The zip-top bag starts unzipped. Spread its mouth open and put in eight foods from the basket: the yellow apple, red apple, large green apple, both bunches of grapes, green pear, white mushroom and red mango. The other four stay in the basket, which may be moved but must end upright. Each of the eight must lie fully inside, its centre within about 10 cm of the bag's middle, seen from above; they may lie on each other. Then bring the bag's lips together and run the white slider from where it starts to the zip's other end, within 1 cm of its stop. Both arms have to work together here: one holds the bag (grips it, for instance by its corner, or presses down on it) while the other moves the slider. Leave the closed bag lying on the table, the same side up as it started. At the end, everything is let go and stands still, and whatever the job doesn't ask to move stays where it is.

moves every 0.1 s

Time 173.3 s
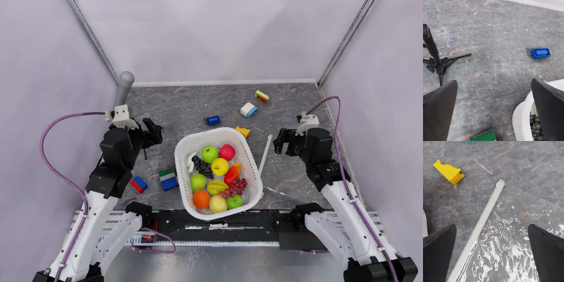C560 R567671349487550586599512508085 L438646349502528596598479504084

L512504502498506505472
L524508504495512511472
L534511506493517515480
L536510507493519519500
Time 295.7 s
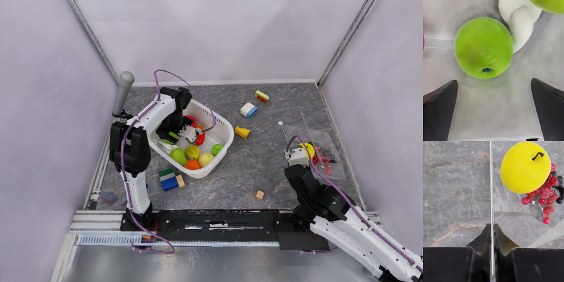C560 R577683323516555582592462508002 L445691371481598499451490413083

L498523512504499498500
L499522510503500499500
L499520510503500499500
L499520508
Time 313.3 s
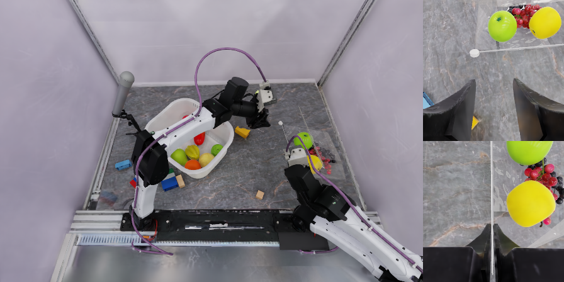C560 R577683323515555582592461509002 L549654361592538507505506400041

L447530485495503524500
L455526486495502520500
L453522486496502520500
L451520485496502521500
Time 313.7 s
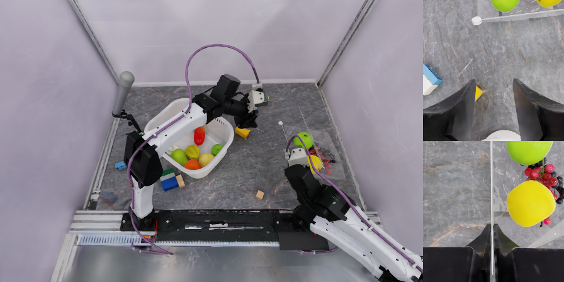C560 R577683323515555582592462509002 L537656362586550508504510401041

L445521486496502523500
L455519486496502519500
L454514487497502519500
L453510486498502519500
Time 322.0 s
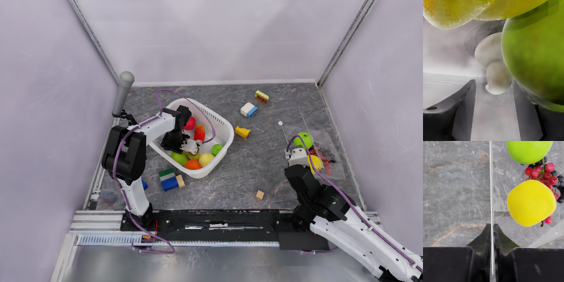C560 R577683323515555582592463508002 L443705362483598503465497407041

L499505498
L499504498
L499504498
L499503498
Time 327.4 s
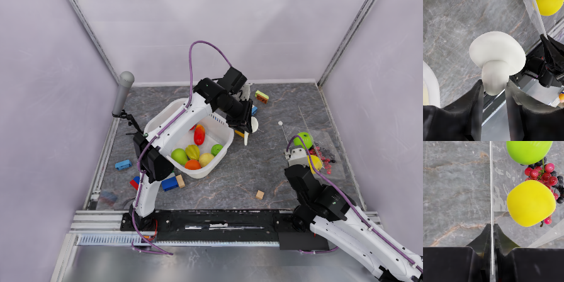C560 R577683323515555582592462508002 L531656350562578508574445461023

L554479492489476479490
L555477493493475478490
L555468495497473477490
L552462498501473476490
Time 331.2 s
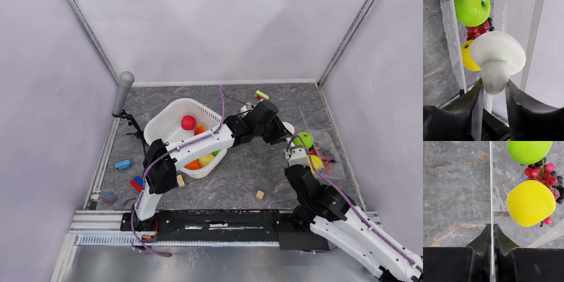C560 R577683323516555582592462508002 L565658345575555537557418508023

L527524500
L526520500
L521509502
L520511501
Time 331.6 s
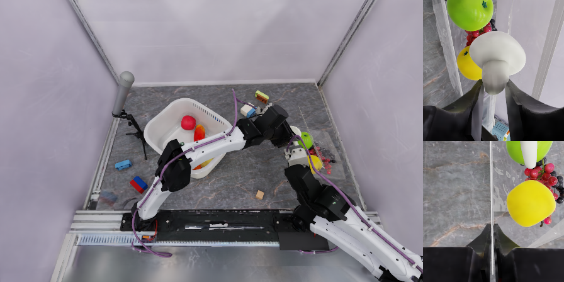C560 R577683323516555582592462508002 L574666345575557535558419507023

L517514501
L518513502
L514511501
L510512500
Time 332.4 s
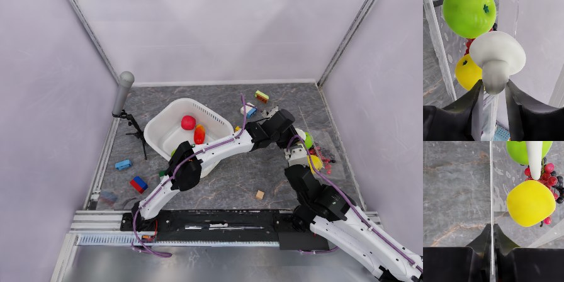C560 R577683323516555582592462508002 L581671346575556536558419507023

L509509500
L508509500
L506507499
L504505499
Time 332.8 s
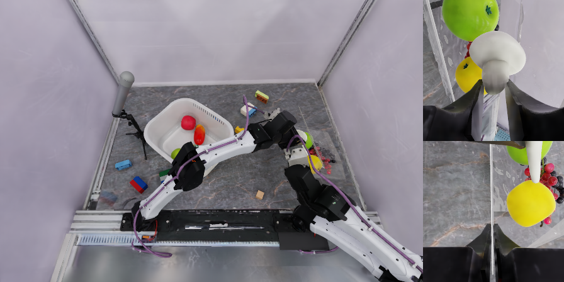C560 R577683323516555582592462508002 L583674346574557535558419507023

L503502500
L502501500
L502501500
L502502499
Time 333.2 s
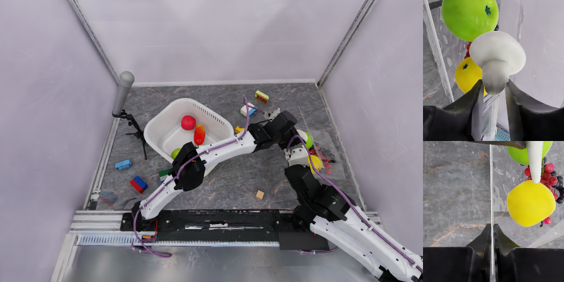C560 R577683323516555582592462508002 L583674346574556536558419507022

L502502499
L501502499
L501501500
hold
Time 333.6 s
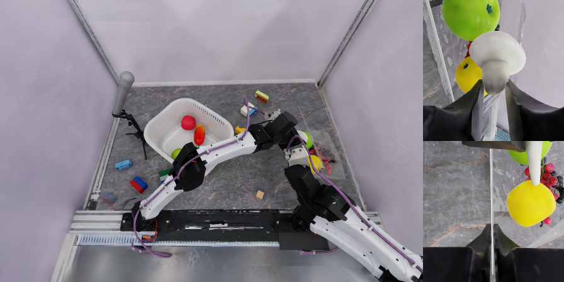C560 R577683323516555582592462508002 L583674346574557535558419507022

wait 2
L500500501501500499517
L500499501501500499517
L500500501501500499516
L499503500
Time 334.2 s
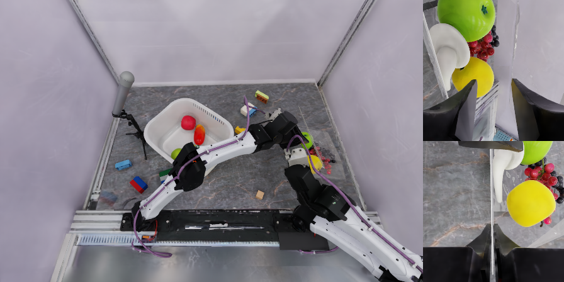C560 R577683323516555582592462508002 L584673346575555536557418506038

L498504500
L497504499
L497502499
L487489499
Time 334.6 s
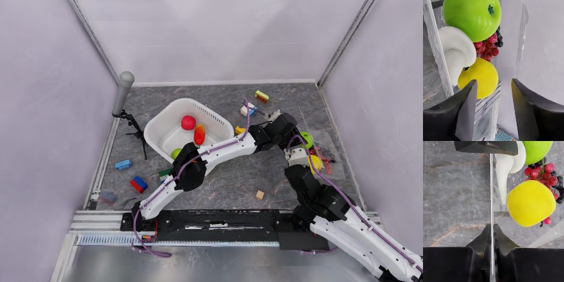C560 R577683323516555582592462508002 L584676346574556536558419507038

L476474498
L459458496
L445446493
L442445500502500500540
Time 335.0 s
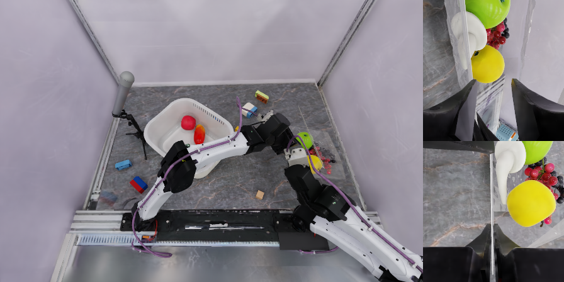C560 R577683323515555582592462508002 L573671343573558536560420509044

L444449507504499500540
L448462508504499503534
L462485503502501505508
L462497505502500510500
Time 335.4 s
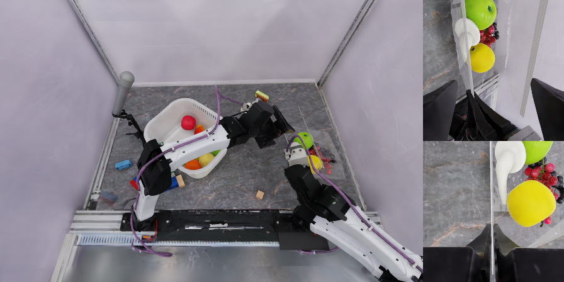C560 R577683323516555582592462508002 L560658346572556540558419508083

L459501509503499512500
L450501513504498515500
L454495513504497512500
L452490515506497512500
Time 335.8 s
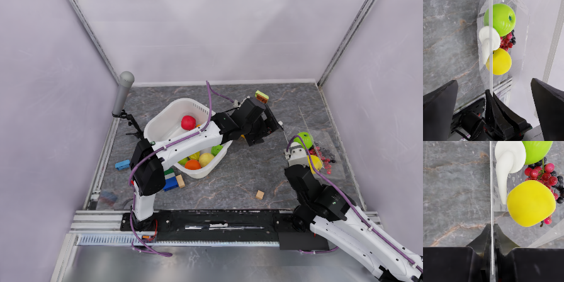C560 R577683323516555582592462508002 L550659350565562543566425508083

L451492514506496513500
L446496514506496516500
L453498512505496514500
L451498513505496514500
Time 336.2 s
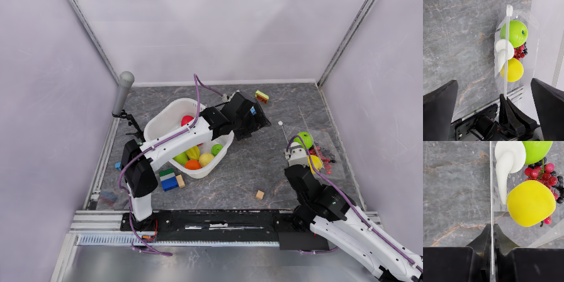C560 R577683323516555582592462508002 L539658354557565549572431507083

L450498513505496515500
L445499515505496516500
L452497513505496514500
L450497513505496514500
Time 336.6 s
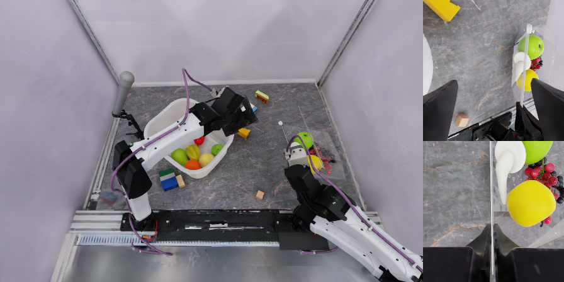C560 R577683323516555582592462508002 L527657359547569555579439508083

L449498512505496515500
L445499513505496517500
L451498511504496515500
L451497512504496515500
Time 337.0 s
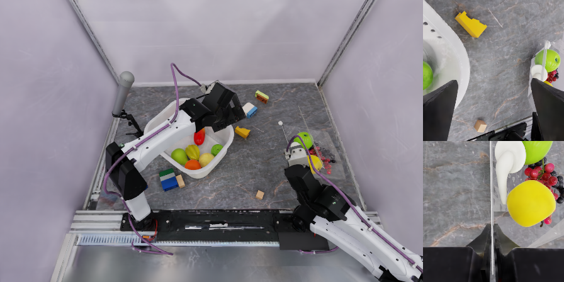C560 R577683323516555582592462508002 L516657364537570561584447510083

L449498511504496515500
L444499513505496517500
L451498510504496515500
L451497510504496515500
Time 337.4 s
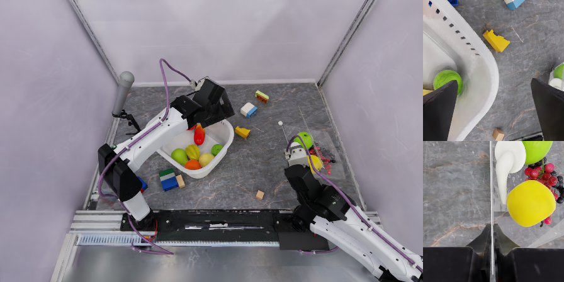C560 R577683323516555582592462508002 L504657369526571565589456512083

L451497511504496515500
L445498512504495517500
L451498510503496515500
L451502509504496515500
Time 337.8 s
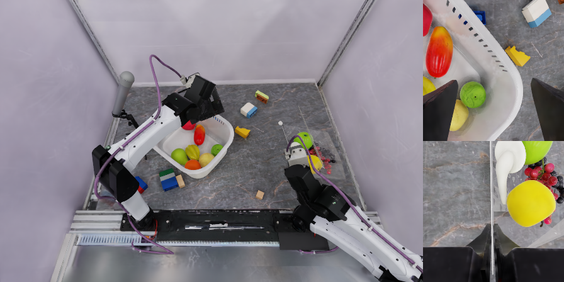C560 R577683323516555582592462508002 L492657374515570569593465515083

L452507509504496515500
L449511511505495516500
L452514515506495514500
L456517516507496512500
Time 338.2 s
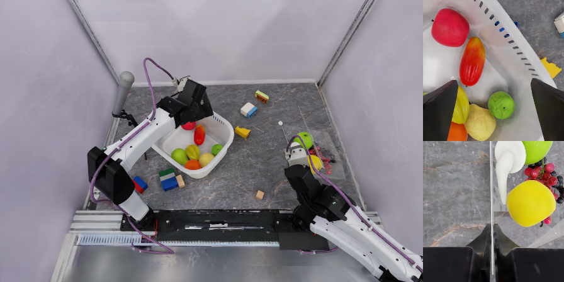C560 R577683323516555582592462508002 L479663376503571571596478519083

L461519515507497511500
L471511513506498508500
L477507513507499506500
L481504512507499505500
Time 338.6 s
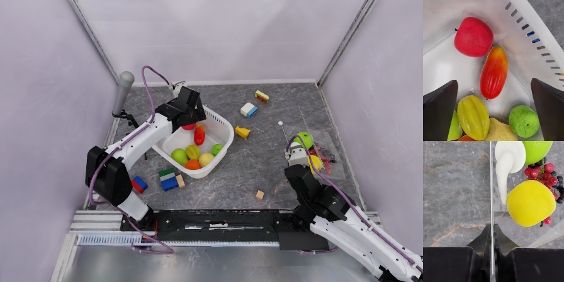C560 R577683323516555582592462508002 L472671379496569572597484520083

L481507510506499505500
L482505509505498505500
L484502509505498504500
L486500507504498504500
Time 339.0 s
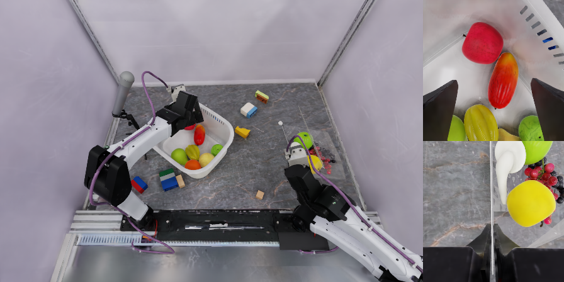C560 R577683323516555582592462508002 L468676380494567574597487521083

L487500506503498504500
L487501505503499504500
L487502505502499504500
L486504504502499504500
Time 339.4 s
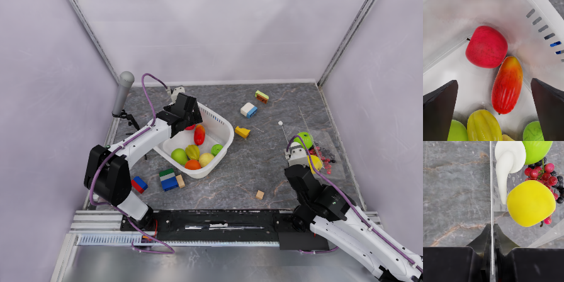C560 R577683323516555582592462508002 L467677381492565575597488521083

L488501504502499503500
L490499503502499503500
L491497502501499503500
L492496502
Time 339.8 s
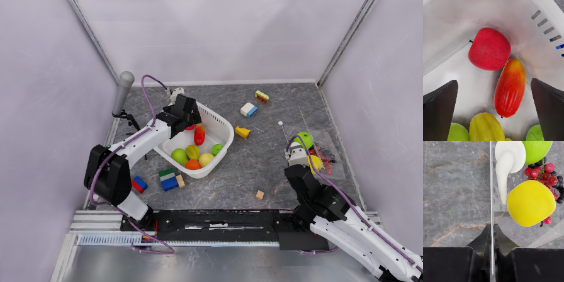C560 R577683323516555582592462508002 L466678382492565576597488521083

L492496501
L492496501
L493497501
L495497501
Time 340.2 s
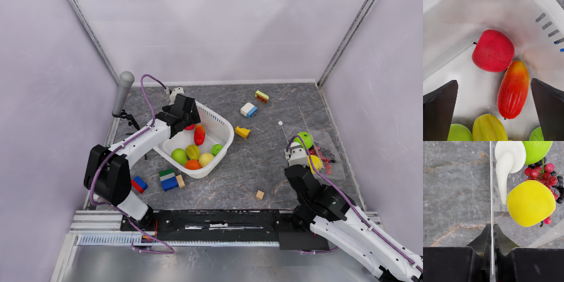C560 R577683323516555582592462508002 L464678382490564576597490521083

L497497500
L499497500
L500497499
L500497499
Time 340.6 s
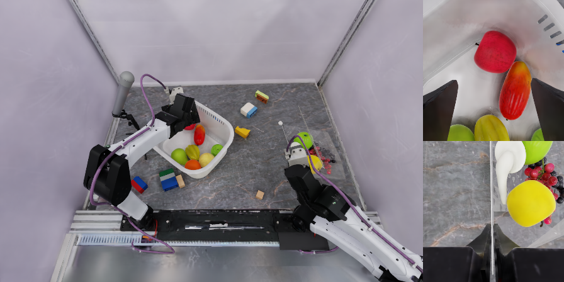C560 R577683323516555582592462508002 L464678382489564576597491522083

L500498499
hold
hold
hold
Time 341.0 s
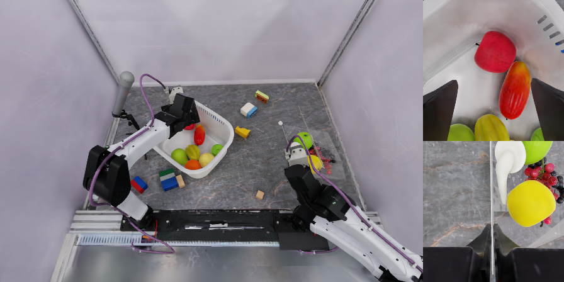C560 R577683323516555582592462508002 L464677382489564576597491522083

hold
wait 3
R502498500499500502499 L501513508
R504496500499500504499 L501526514
R503495500499500504499 L501528515
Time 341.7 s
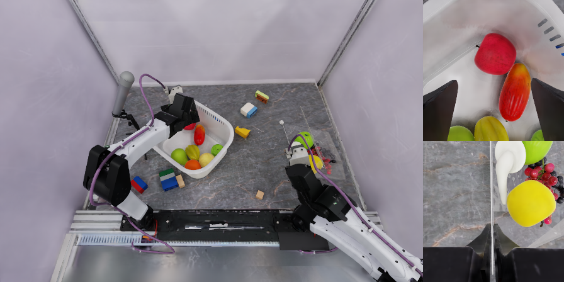C560 R578682323516555582593465506002 L463678384489563577597490522083

R503495499499498504499 L501542518499499500500
R503497497497497502499 L501550518
R502497497497496502499 L502544516
R502497498497496503499 L502542515
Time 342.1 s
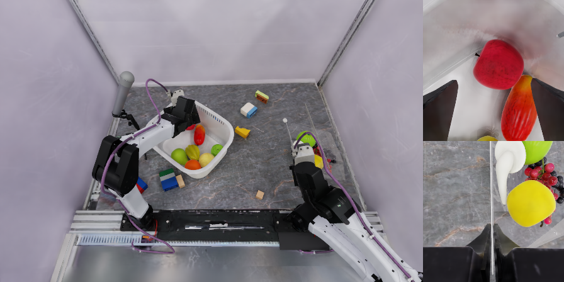C560 R579681324515555583595468504002 L463687388487564576597491524083

R502497497497496502499 L503537514
R502497497497496503499 L505536515
R502497497497495503499 L504540514
R503497496497495503499 L503539511
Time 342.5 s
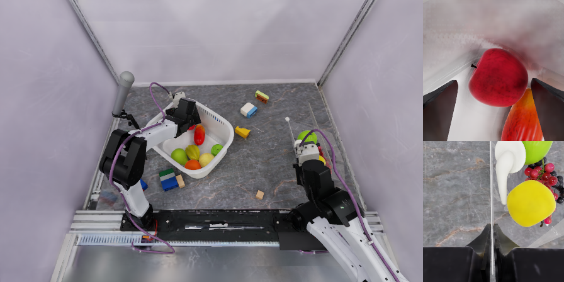C560 R581679324512555582596474503002 L463695393486563576596491525083

R502497496497495503499 L503535510499503499500
R501498496496494502499 L503526506
R500499496496494501499 L504520503
R500500496496494501499 L504517499
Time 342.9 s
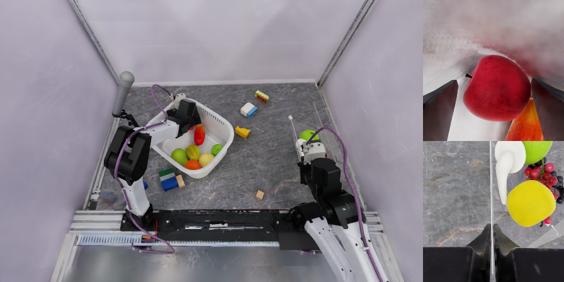C560 R582677324510556582598478503002 L463699395487563577596490525083

R500500496496494502499 L503517498
R501500496496494502499 L503517498
R500499496496494502499 L503517498498502499500
R500500496496493501499 L503515498
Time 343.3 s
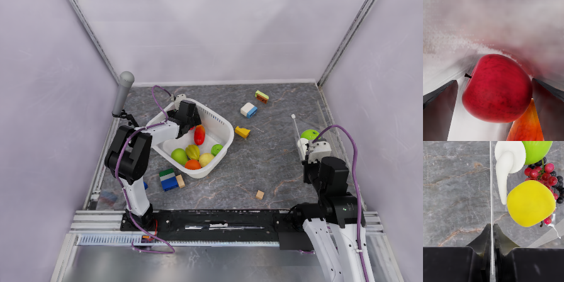C560 R584676324508556583598483502002 L463701395488563576597490524083

R500501496496493501499 L502511498
R500501496496493501499 L501504499
R499501496495493502499
R499502496495493502499
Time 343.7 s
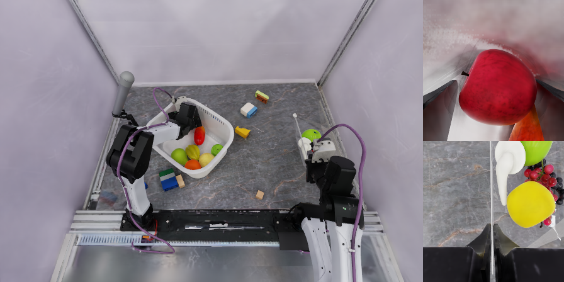C560 R585675325506555583599486503002 L463704394489564576597490523083

R500502496495494502499
R500502495495494503499
R500502494495494503499
R500503494494494504499
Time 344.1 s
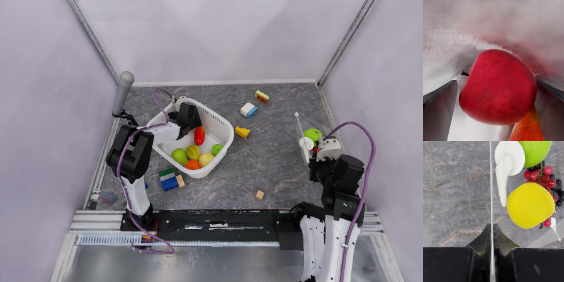C560 R587673325503555583599489503002 L463704394489564576597490523083

R500504494494494504499
R500504494494494504499
R500503493494494504499
R500502493494494505499
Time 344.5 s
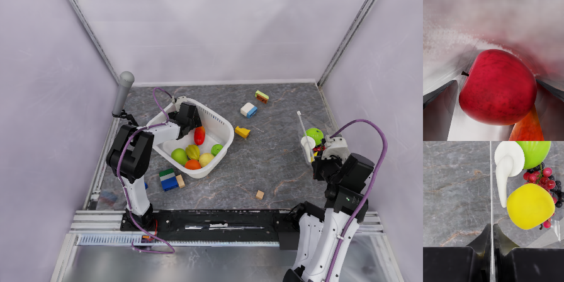C560 R589671326500555584600494504002 L463704394489564576597490523083

R501501493493495506499
R501500493494494506499
R502500493494494507499
R502499492494494507499
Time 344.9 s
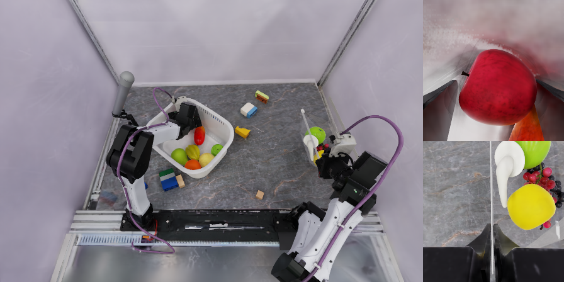C560 R592668326497555583600500504002 L463704395489564576597490523083

R503498492494494508499
R503498492494494509499
R502498492494495509499
R500499491494495508499
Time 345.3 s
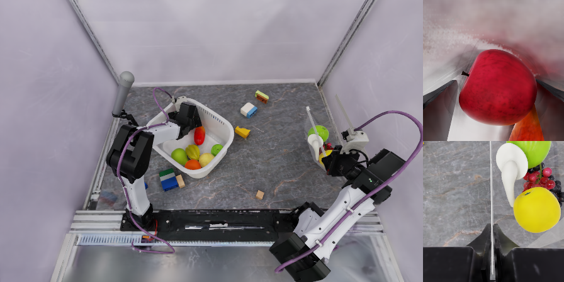C560 R596665327492556583600507505002 L463704395489564576597490523083

R498501491494495507499
R498502491495495506499
R497502491495496507499
R497501491495496507499
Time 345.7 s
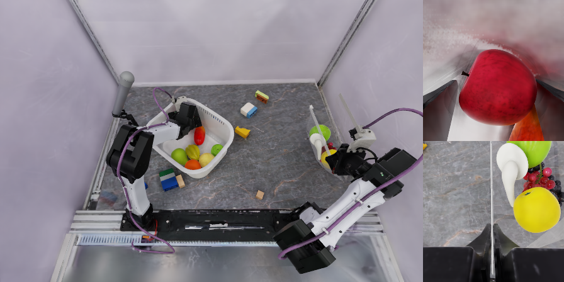C560 R599663327489556582599512505002 L463704395489564576597490523083

R497501491495496507499
R495503491495496506499
R492504491495496504499
R490505491496497503499
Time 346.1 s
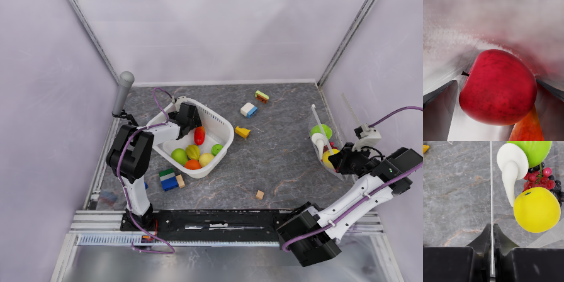C560 R600662327487556582599514506002 L463704395489564576597490523083

R489505491496497503499
R489505491496497503500
R489505491496497503500
R490505491496498504500
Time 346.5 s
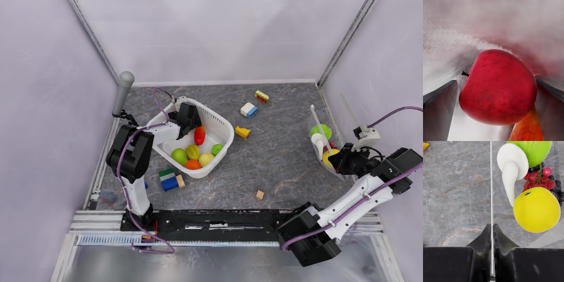C560 R600662326486556582599513508002 L463704395489564576597490523083

R490504492496499504500
R491503493496499505500
R492503495497500505500
R494503496497500504500
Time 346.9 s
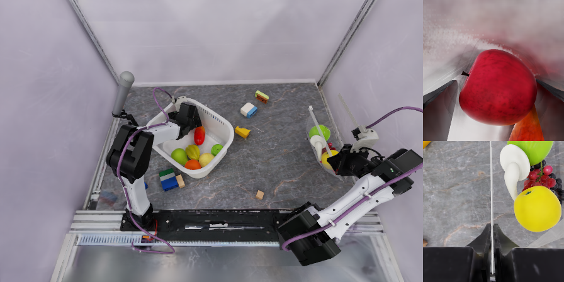C560 R599662325485557580599514509002 L463704395489564576597490523083

R496503498498501503500
R496503498498501503500
R497503498498501503500
R497503498498501503500
R497502498498501503500
R497502498499501503500
R497502498499501503500
R498502498499501503500
R498502499499501503500
R498502499
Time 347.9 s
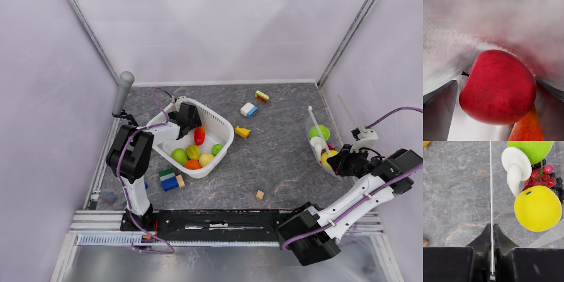C560 R598663325484558580599514509002 L463703395489564576597490523083

R498502499
R498502499
R498502499
R498502499
R498502499
R499502499
R499502499
R499502500
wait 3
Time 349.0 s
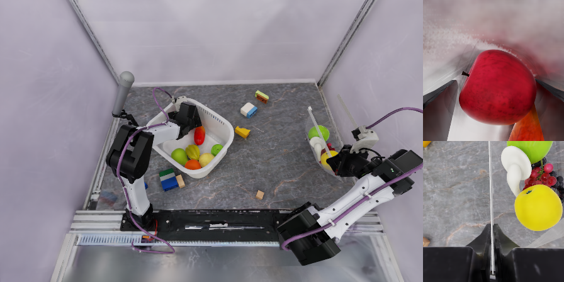C560 R598663325484558580598515508002 L463703395489564576597490523083

L500500500500500500460
L500500500500500500460
L500500500500500500460
L500500500500500501460
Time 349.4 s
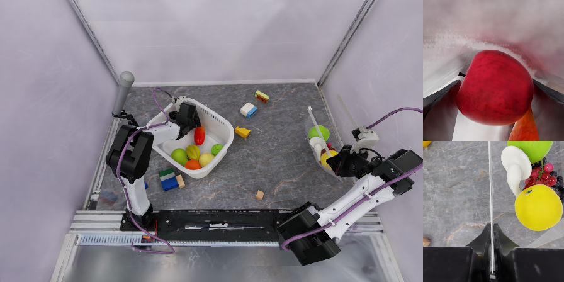C560 R598663325484558580598516508002 L463703395489564576597490523074

L500500500500500500460
hold
R494505500500500497499 L500487495
R488509499500500493499 L500473490
